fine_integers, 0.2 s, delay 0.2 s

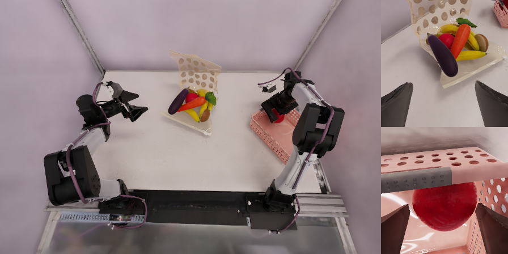R 405 -405 56, 25 -1 -97, 54 -83 15, 85. L 361 242 216, 60 -80 -1, -80 -60 1, 80. Camera -121 16 838, 50 2 -87, 2 -100 -1
40505,-40464,5602,29005,8839,3675,8456,36102,24209,21593,16736,-8235,16529,7977

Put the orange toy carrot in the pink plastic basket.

39731,-36686,13740,29711,6240,4687,5008,36095,24206,21569,16726,-8250,16540,8000
